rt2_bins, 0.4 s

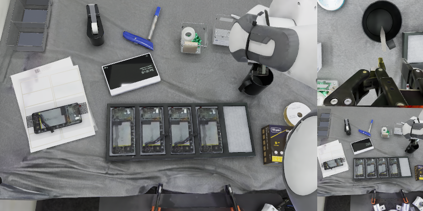R 558 -168 179, 1 -9 -100, -100 6 -2, 31. Camera 154 182 899, 35 -7 -93, -1 -100 7

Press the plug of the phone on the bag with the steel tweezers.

0 130 119 114 127 128 127 161
